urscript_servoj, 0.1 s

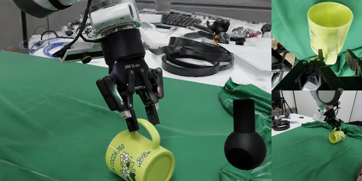R joints 34 24 -39 -133 -17 134 119, 436 -138 113, -30 -43 -85, 92 -38 -13, 46. Camera -152 -398 459, 83 39 -40, 42 -91 0
servoj([0.5896, 0.4253, -0.6794, -2.3167, -0.2946, 2.3369, 2.0848])
rq_move(122)

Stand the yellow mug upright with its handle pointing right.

servoj([0.5929, 0.4151, -0.6818, -2.3244, -0.2934, 2.3381, 2.0826])
